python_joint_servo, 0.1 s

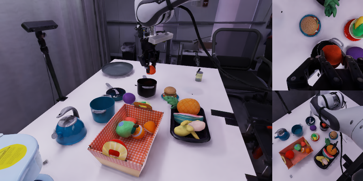R joints -18 50 -6 -66 4 107 7, 668 -265 170, -17 5 -98, 50 87 -4, 40. Camera 505 507 494, 26 -83 -50, -95 -30 -1
arm.servo_j([-0.312, 0.880, -0.097, -1.146, 0.067, 1.866, 0.123])
arm.gripper.move(0.040)

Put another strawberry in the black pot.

arm.servo_j([-0.353, 1.069, -0.078, -0.945, 0.101, 1.847, 0.102])
arm.gripper.move(0.000)
